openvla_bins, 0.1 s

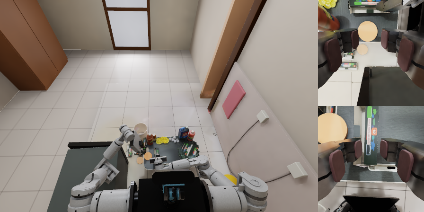R -8 557 1484, 0 29 96, 100 -9 3, 48. L -157 446 1396, 26 61 75, 6 76 -64, 57. Camera 1549, 2 -65 -76

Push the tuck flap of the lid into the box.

128 128 128 128 128 128 121 128 128 128 128 128 128 142
